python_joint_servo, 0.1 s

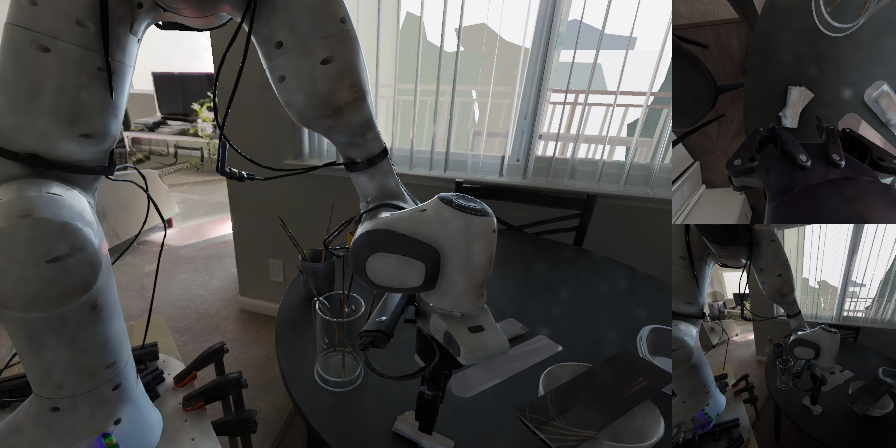R joints 2 23 -26 -139 24 156 16, 422 -223 59, -2 0 -100, 87 49 -2, 60. Camera 52 -504 562, 51 76 -39, 83 -56 1
arm.servo_j([0.037, 0.394, -0.459, -2.431, 0.426, 2.731, 0.283])
arm.gripper.move(0.060)

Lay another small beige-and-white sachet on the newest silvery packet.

arm.servo_j([0.029, 0.396, -0.436, -2.464, 0.495, 2.791, 0.296])
